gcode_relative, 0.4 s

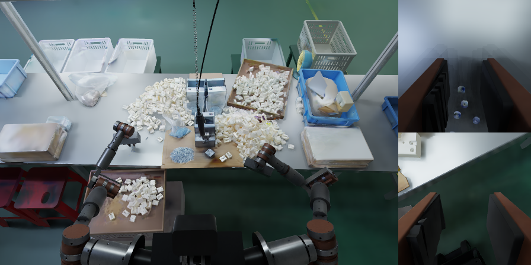R 453 -330 80, 31 -17 -94, -48 -88 0, 31. L 682 429 17, 20 1 -98, 8 -100 1, 20. Camera -118 -21 1311, 56 1 -83, -1 -100 -2

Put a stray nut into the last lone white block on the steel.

T1 G91 G1 X0.0 Y0.0 Z0.0 A0.0 B0.0 C0.0 S30.0
T2 G91 G1 X-0.4 Y1.0 Z-2.2 A0.0 B-0.3 C-0.9 S18.7
